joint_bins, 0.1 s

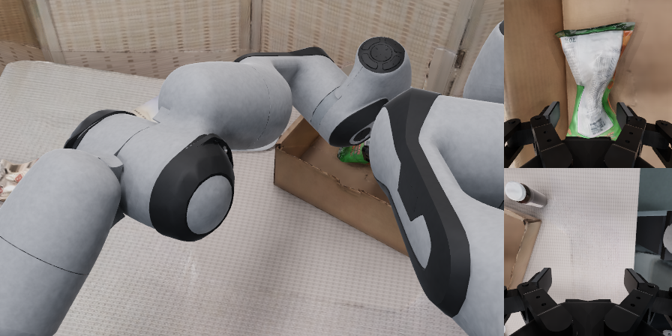R joints 0 -40 -1 -153 0 112 46, 333 -253 316, -1 2 -100, -100 3 1, 85. L joints -23 60 -14 -66 24 146 26, 715 -204 78, 33 -17 -93, -83 41 -37, 67. Camera -149 -91 991, 63 12 -77, 18 -98 0

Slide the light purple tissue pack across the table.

128 128 128 128 128 128 128 255 130 115 128 116 125 125 121 202
